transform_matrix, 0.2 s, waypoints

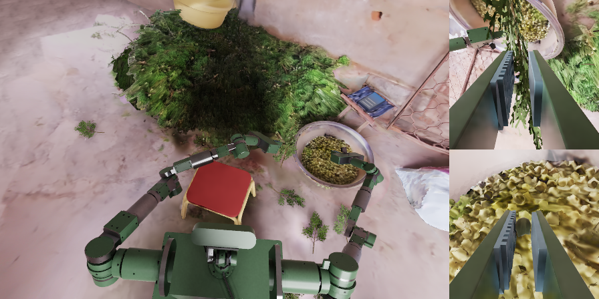R 738 -617 131, 71 26 -65, 22 -96 -15, 13. L 629 -244 338, 35 -76 -55, 73 59 -35, 12. Camera -128 -4 1405, 55 2 -84, 7 -100 2
right matrix: 0.666 0.220 0.713 0.738 0.040 -0.965 0.261 -0.617 0.745 -0.145 -0.651 0.131; gripper: 0.013
left matrix: -0.592 0.726 0.350 0.629 0.275 0.590 -0.759 -0.244 -0.758 -0.353 -0.549 0.338; gripper: 0.012

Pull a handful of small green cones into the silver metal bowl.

right matrix: 0.665 0.213 0.716 0.740 0.036 -0.967 0.254 -0.621 0.746 -0.143 -0.651 0.113; gripper: 0.028
left gripper: 0.000
